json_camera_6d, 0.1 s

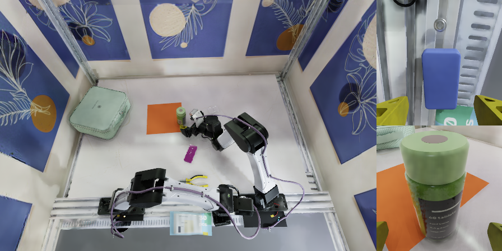R -6 -25 1083, -76 -37 54, 62 -68 40, 89. L 128 358 855, 7 50 86, 14 85 -50, 57. Camera 959, -3 -51 -86
{"right": {"position": [-0.006, -0.025, 1.083], "rotation": [-0.217, -0.639, -0.738, 0.618, -0.675, 0.402], "gripper": 0.089}, "left": {"position": [0.128, 0.358, 0.855], "rotation": [0.987, -0.158, 0.010, 0.141, 0.852, -0.503], "gripper": 0.057}}

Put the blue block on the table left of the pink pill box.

{"right": {"position": [-0.016, -0.034, 1.083], "rotation": [-0.209, -0.615, -0.760, 0.618, -0.686, 0.385], "gripper": 0.089}, "left": {"position": [0.133, 0.360, 0.863], "rotation": [0.985, -0.173, -0.006, 0.146, 0.849, -0.507], "gripper": 0.058}}
